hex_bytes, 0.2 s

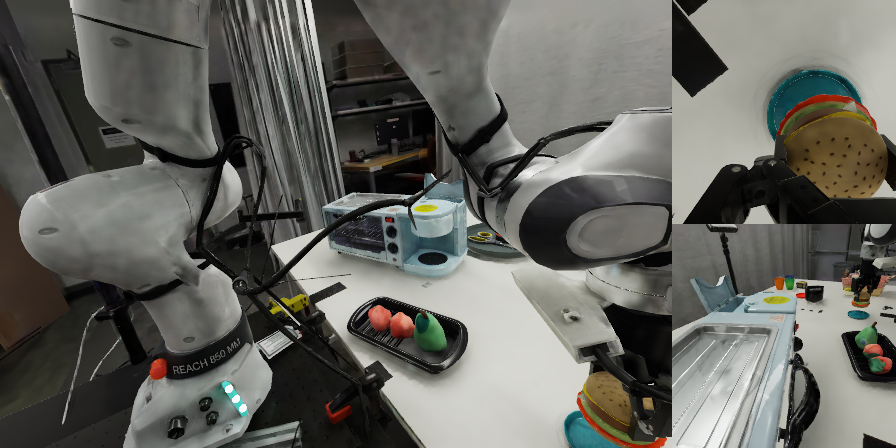R 288 379 243, 2 100 -1, 19 0 98, 65. Camera 466, -6 33 94, 99 17 0

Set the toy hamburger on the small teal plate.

8047FB8F87FC7F77FFB74
